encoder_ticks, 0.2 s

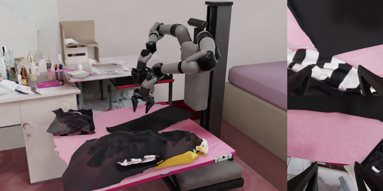R joints -64 77 -71 -149 -15 32 -61, 335 -102 210, 23 14 -96, 83 49 27, 55. L joints -63 57 -75 -126 -8 61 -53, 417 169 142, 25 9 -97, -97 0 -25, 68. Camera 955 1703 825, -32 -88 -34, -94 34 0
1325,2927,1243,350,1872,2411,1357,55,1326,2696,1198,614,1957,2747,1441,68

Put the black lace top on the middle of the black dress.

1319,2872,1272,422,1950,2450,1385,49,1328,2620,1202,662,1930,2768,1453,60
